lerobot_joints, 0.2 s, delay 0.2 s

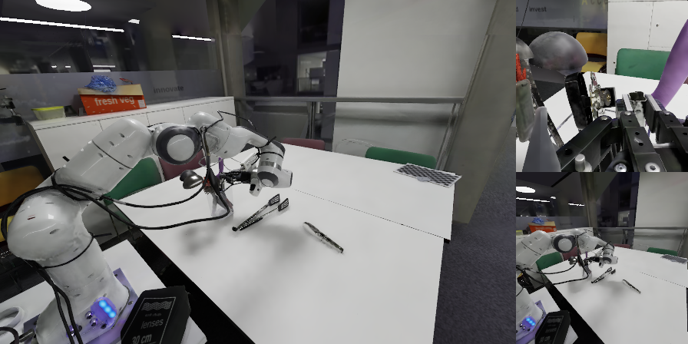R joints -11 55 -3 -76 66 66 41, 593 117 207, -36 93 -6, 93 37 2, 18. Camera 39 -653 635, 66 63 -41, 67 -74 -6
{"j1.pos": -10.9, "j2.pos": 55.4, "j3.pos": -3.2, "j4.pos": -75.6, "j5.pos": 65.7, "j6.pos": 65.6, "j7.pos": 41.3, "grip.pos": 20}

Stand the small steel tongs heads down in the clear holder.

{"j1.pos": -11.0, "j2.pos": 55.1, "j3.pos": -2.7, "j4.pos": -76.1, "j5.pos": 63.8, "j6.pos": 67.7, "j7.pos": 39.6, "grip.pos": 0}
